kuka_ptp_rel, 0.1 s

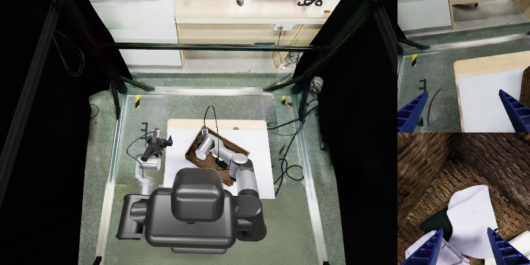R joints -58 -14 72 -48 -44 53 -40, 427 -70 51, 30 1 -95, 15 -99 3, 64. L joints 3 8 1 -118 13 54 96, 439 227 235, 79 -10 -60, -13 -99 -1, 103. Camera 69 -34 1432, 31 2 -95, 2 -100 -1

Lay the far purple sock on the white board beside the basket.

R: PTP_REL {A1 0.08, A2 0.44, A3 0.01, A4 1.01, A5 -0.10, A6 -0.57, A7 -0.42}
R: GRIP(62.7)
